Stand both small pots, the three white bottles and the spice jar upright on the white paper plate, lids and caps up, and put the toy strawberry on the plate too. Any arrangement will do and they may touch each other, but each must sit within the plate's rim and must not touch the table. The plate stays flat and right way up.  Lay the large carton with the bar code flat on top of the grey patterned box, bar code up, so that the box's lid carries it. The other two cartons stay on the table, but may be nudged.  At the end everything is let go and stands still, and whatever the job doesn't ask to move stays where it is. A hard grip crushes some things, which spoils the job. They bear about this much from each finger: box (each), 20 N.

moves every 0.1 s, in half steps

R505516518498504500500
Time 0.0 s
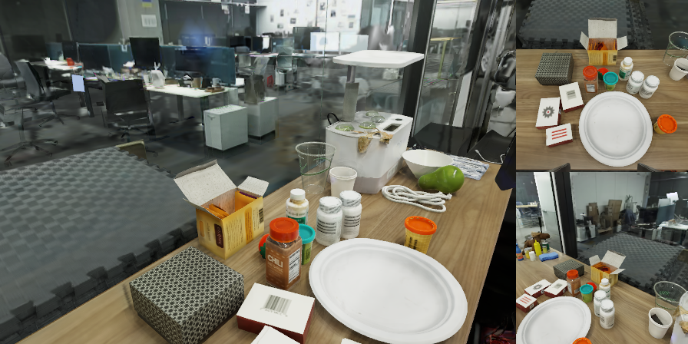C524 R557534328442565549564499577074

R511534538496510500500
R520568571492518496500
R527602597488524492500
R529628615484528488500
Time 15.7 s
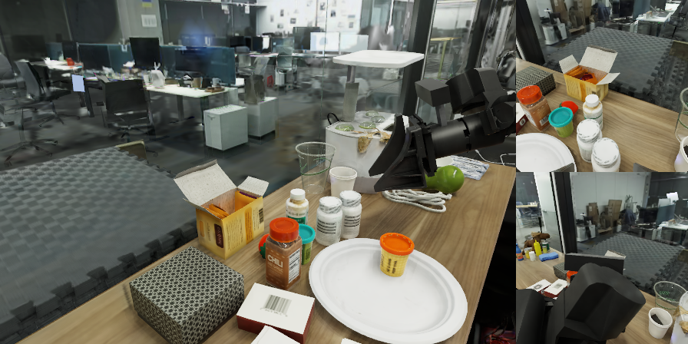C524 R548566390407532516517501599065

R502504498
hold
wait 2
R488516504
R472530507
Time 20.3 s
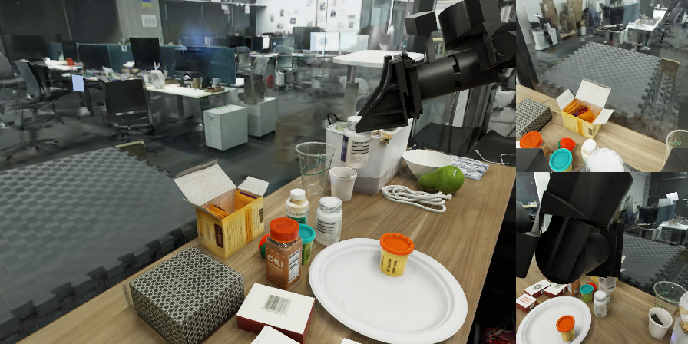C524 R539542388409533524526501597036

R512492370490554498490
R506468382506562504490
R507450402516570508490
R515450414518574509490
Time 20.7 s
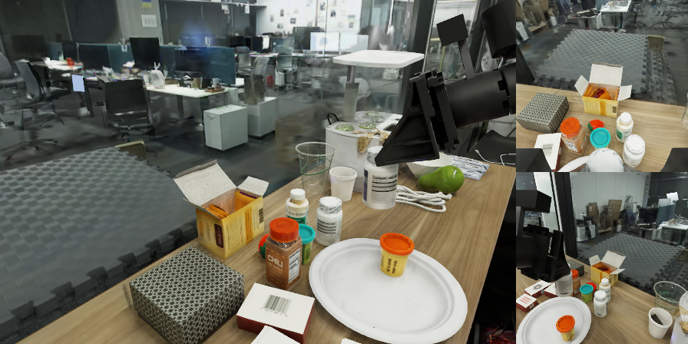C524 R540544361419539543548503588036

R518476441514568508490
R521504463510560508490
R520560497506544506490
R521602519502532502490
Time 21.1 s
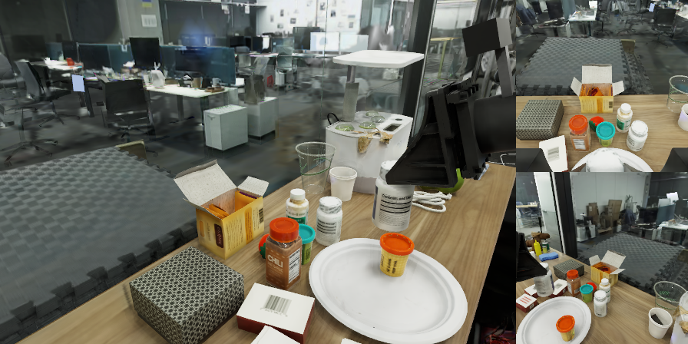C524 R540548350430535561566500575036

R513616526502520502490
R501608524506510506490
R491574522508506508490
R489546522510502510490
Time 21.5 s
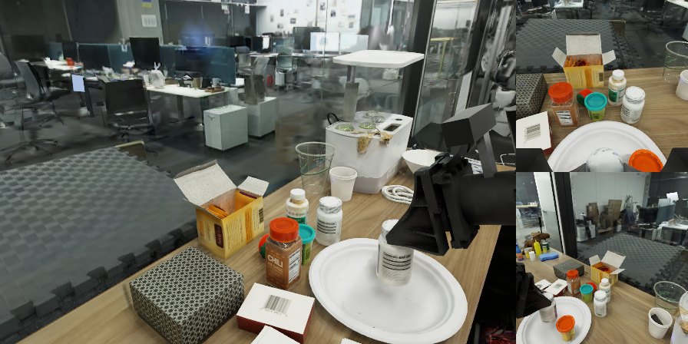C524 R543568350435540564570500571036

R485506522512502510490
R485486520512502512490
R490486516508502508490
R494496512
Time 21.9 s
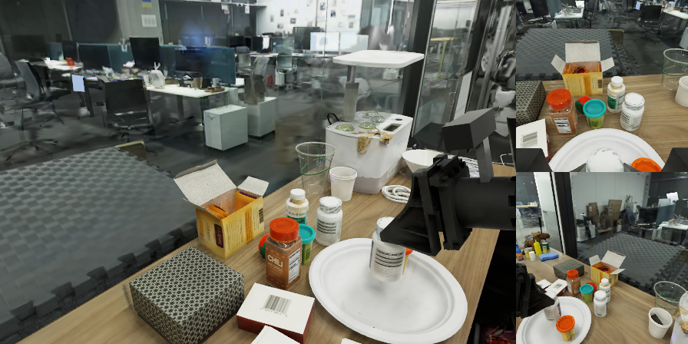C524 R542567352433534567571500571036

R498504508
R498508506
R498508506
R500508504
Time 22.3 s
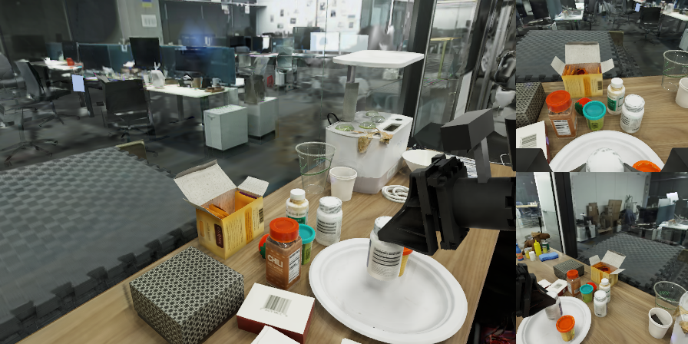C524 R541568353433533567571500571036

R502504502
hold
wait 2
R502512500
R504522498
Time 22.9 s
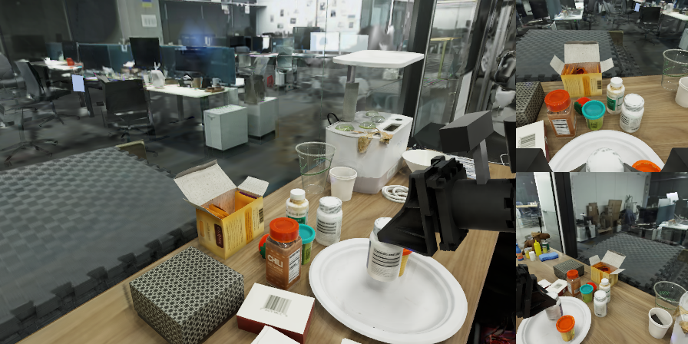C524 R541568353433533567571500571036

R504530498
R502532498
R498524500
R496516502
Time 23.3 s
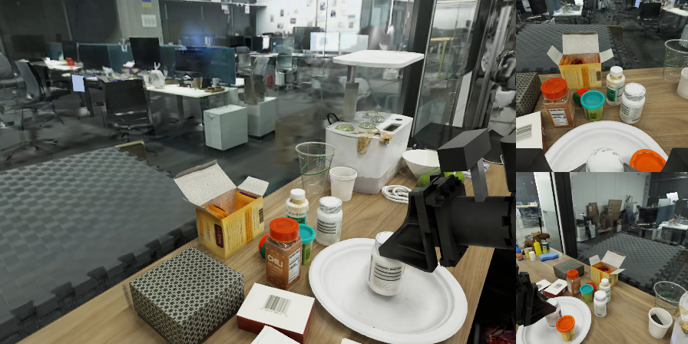C524 R542574352434535567571500570036

R496510502
R496510502
R498506500
hold
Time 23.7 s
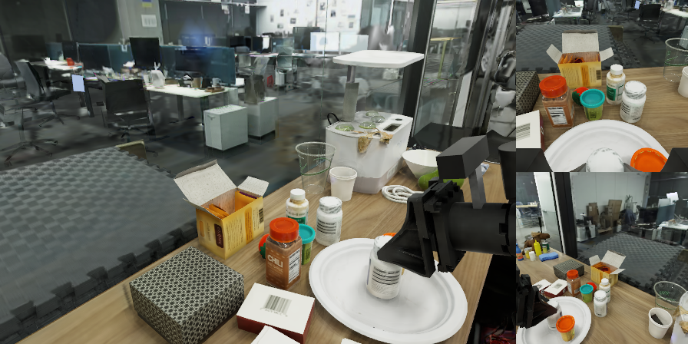C524 R542575353434534567571500570036

hold
hold
hold
hold
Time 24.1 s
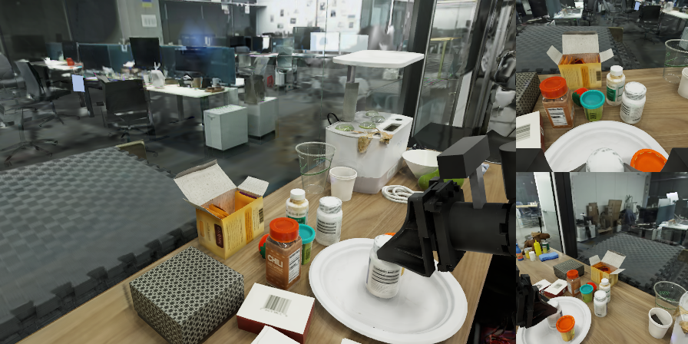C524 R542575353433533567571500570036

hold
hold
R498502500500498500517
R498502500500498500517
R500502500500498500514
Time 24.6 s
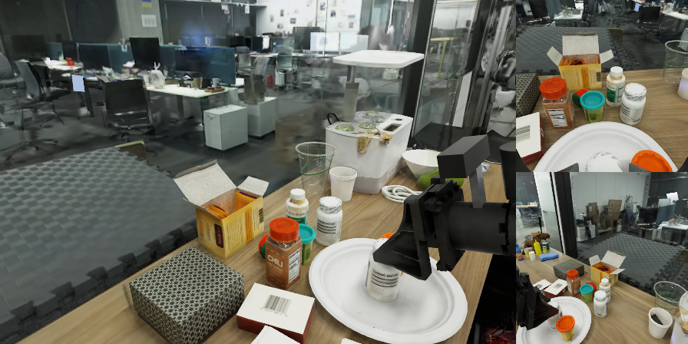C524 R542575353433532567571500570054

hold
R502506498
R502506498
R500506498
R500480498
R500454498
R500412498
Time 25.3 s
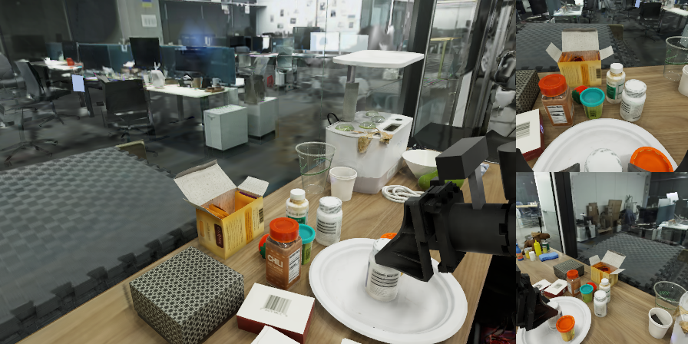C524 R542575352434535566571500570053

R498364502
R484360504502498500500
R474388497496496496500
R440464490481490479509
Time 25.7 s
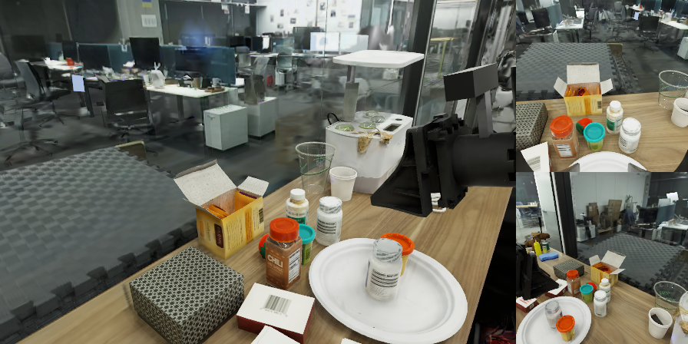C524 R538553356432530567571500571054

R410524483469484465509
R387560481463480457513
R391576477461480455506
R427560478469484461507
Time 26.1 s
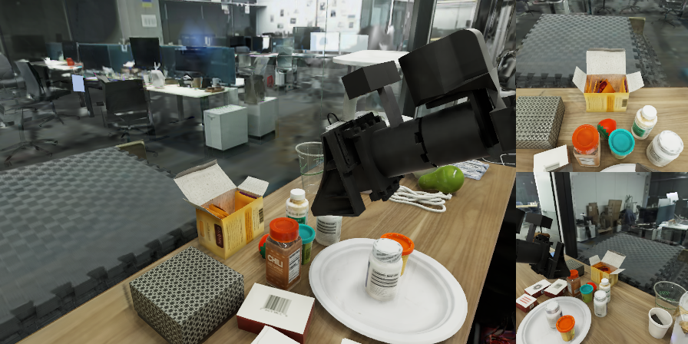C524 R519559356433550555563500578070

R455536481477488469500
R485514478487492480500
R497502480492496488500
R504498484496498492500
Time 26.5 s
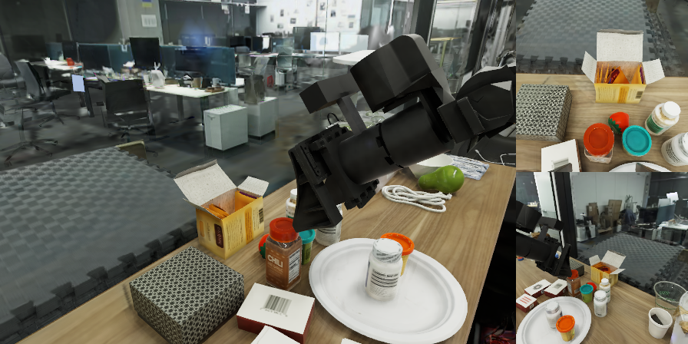C524 R515563354436559548561501580070

R502494490
R498490492
R496488494
R498488498
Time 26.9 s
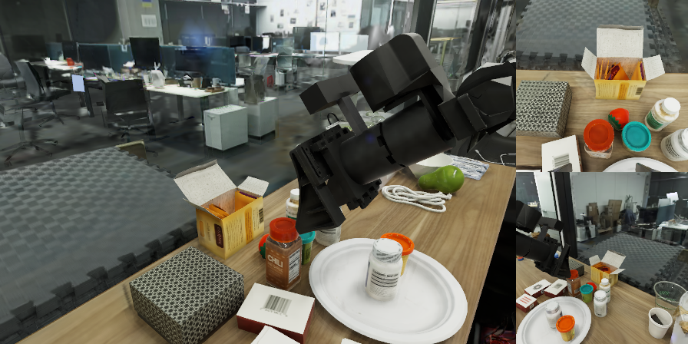C524 R515563354437561548561501580070

R498492498
R498498496
hold
hold
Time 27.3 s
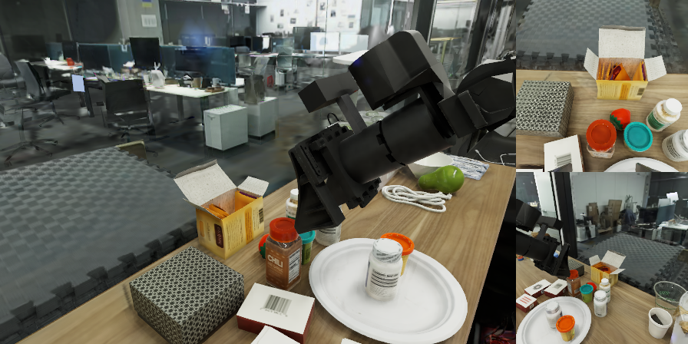C524 R515562353437561547560501580070

hold
R502498504
R502498504
R500498504
R500498502
hold
R486508508
R472520511
R457536523
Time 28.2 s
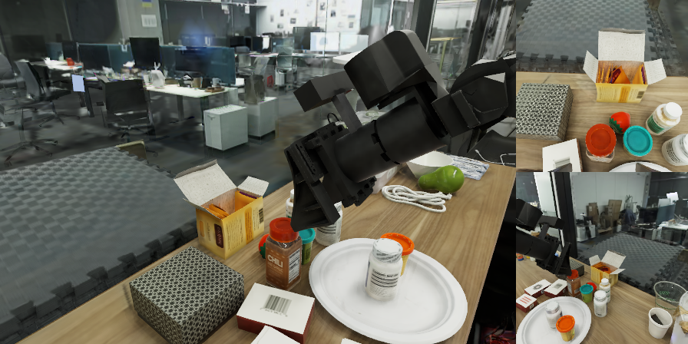C524 R513563354437561548560500580070

R449552528
R451550527
R457540525
R471516517
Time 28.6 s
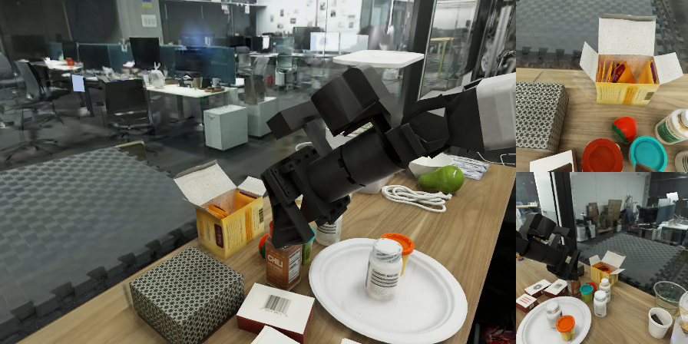C524 R507572358438564547560499580070

R480498509502500508500
R486490506502500508500
R488490504502500506500
R488492504502500506500
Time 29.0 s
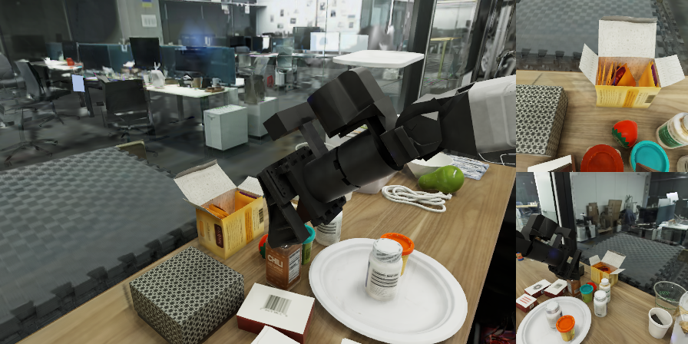C524 R506572359438563547560499580070

R490494502
R492496502
R494500500
R498504498
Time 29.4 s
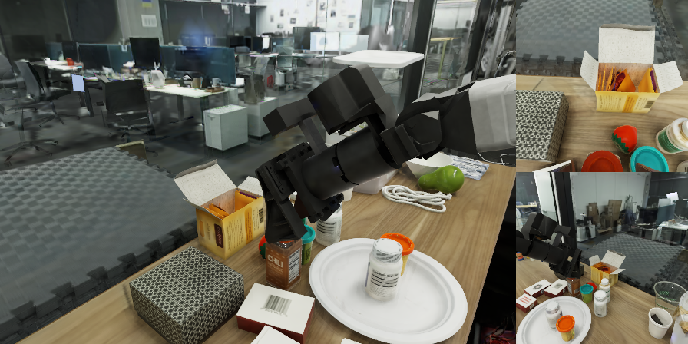C524 R505571360437560548560499580070

R498506496
R500506496
R500506496
R502508496
R502508498
R502506498
R502506498
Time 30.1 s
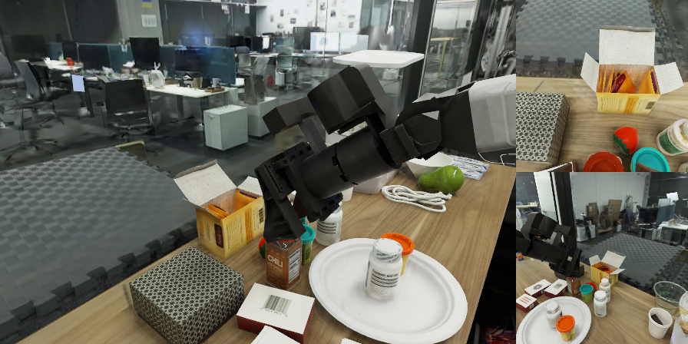C524 R505570359436560548560500580070

R502504498498500498491
R502500498498500498491
R502500498498500498481
R502500498498500498481
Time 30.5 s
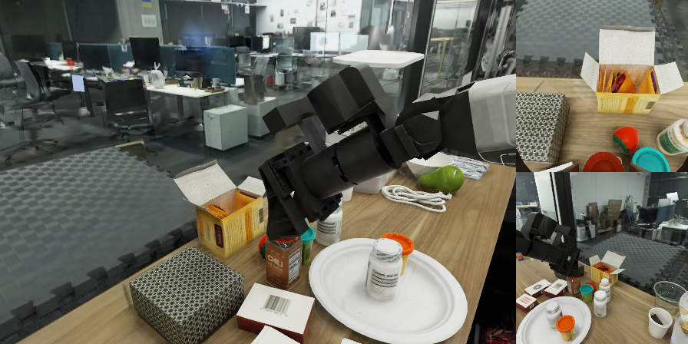C524 R505570359436560548560500580055

R502500498498500498481
R504500500498500498481
R504500500500500498491
R504500500500500498481
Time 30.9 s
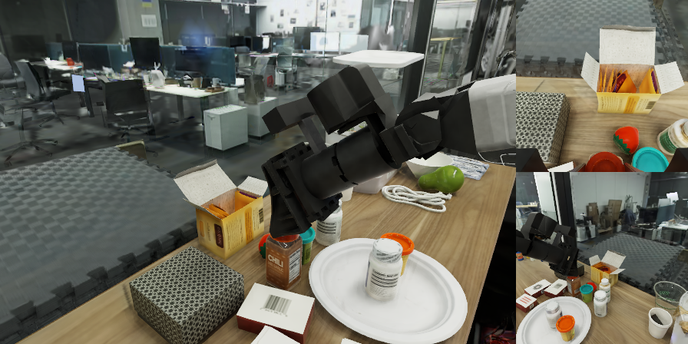C524 R505570359436560548560500580040

R504500500500500498491
R502474500500498498491
R502446500500498498491
R500396502
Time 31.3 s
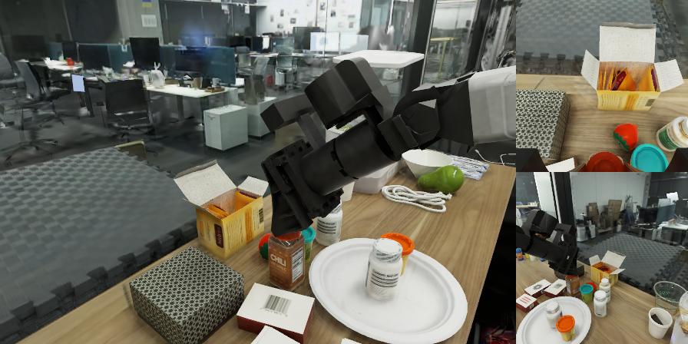C524 R505569359438563547560500580040

R498350502
R518336499504500506490
R546350489502502504490
R599400473498506496490
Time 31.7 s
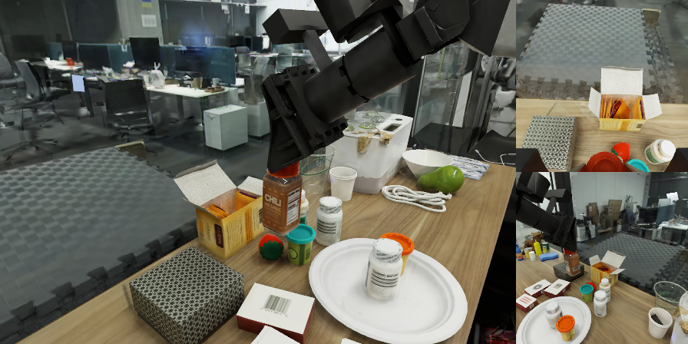C524 R505544359435559549560500580040

R643426464496510492490
R677426465498514496490
R681406471506514506490
R671400475512514512490
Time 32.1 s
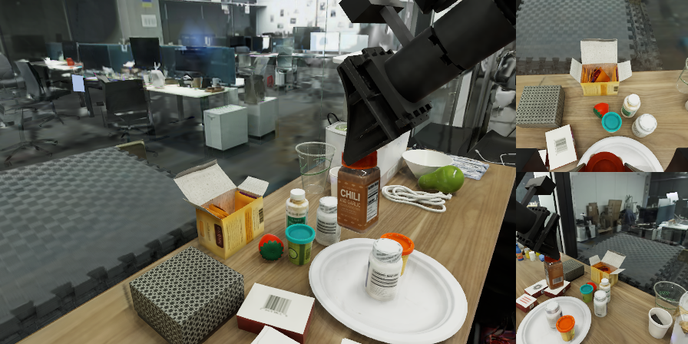C524 R528540354444567549566501575040

R661410473514510512490
R631454474512506508490
R609494477508504506490
R564556486506500504490
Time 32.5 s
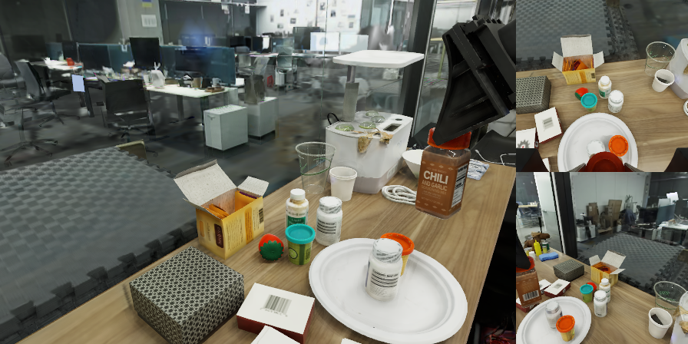C524 R555535349447565554572501569040

R526594497508496506490
R498606508514494508490
R486596516518494513490
R479546525525496519490
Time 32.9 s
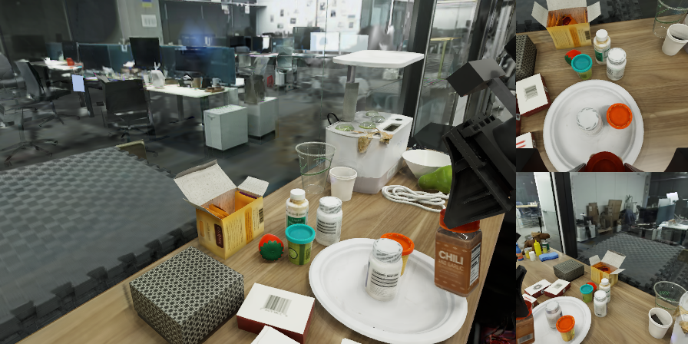C524 R559561345451573548572503569040

R477504531529496521490
R475464533531496523490
R477448531529496521490
R485452522524498517490
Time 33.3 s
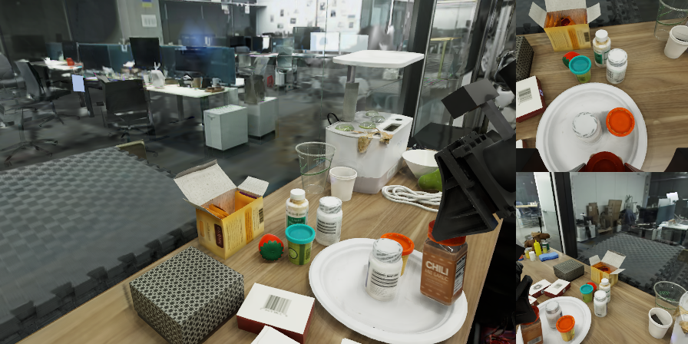C524 R557564348448568552572502569040

R490458516520498515490
R494462510518498513490
R496464510518498511490
R496466508514498510490
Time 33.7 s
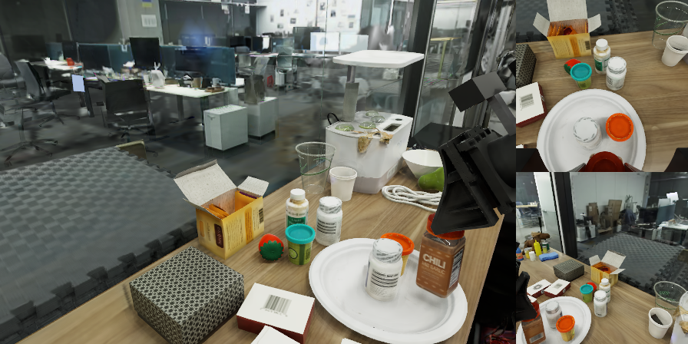C524 R557562348446564554572501570040

R494476510512498506490
R496490508506498504490
hold
R502506500
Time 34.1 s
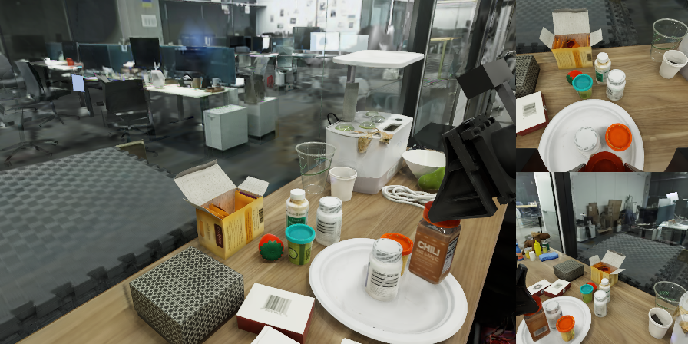C524 R556559349443560557571500571040

R502506498
R502504498
R502504498
R502504498
R502504498
R502504498
R502504498
R502504498
R500520498
R500534498
R496544502
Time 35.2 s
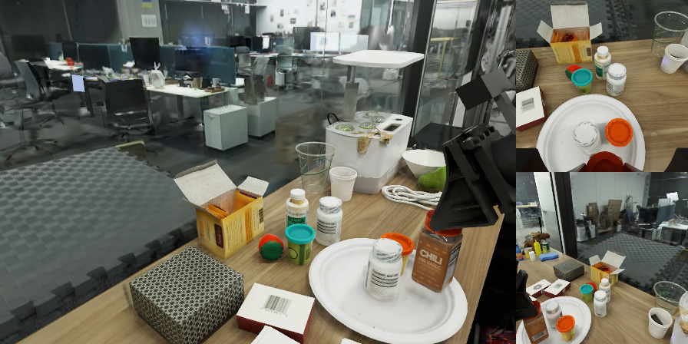C524 R557563348444562555571501571040

R488540510
R481528517
R479522519504500504490
R482518515
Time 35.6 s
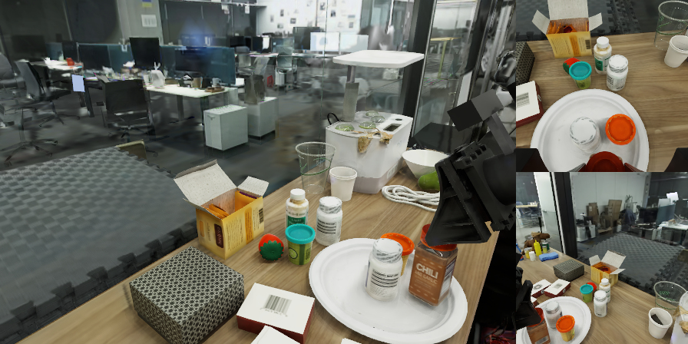C524 R556567349444562555571501571040

R486516512
R488512508
R490508506
R492506506
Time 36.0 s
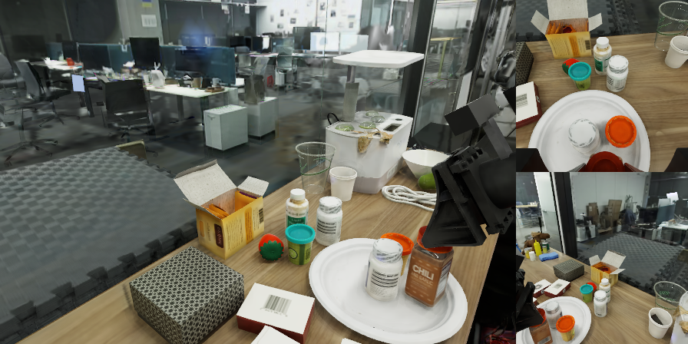C524 R556569350444561556571501571040

R492506506
R492506506
R492506504
R492504504
